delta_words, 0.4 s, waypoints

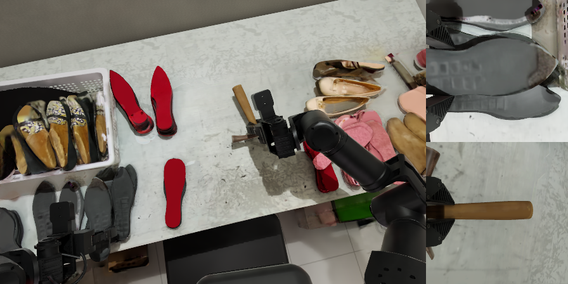R 146 881 269, -15 91 39, 93 -1 37, 21. L -351 869 -80, -1 99 10, 99 0 11, 69. Camera 958, 0 97 23, 100 0 0

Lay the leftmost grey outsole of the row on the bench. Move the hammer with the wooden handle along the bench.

R left 51 down 2 away 42 cw 12 close 16 L right 65 down 2 away 11 cw 1 close 19
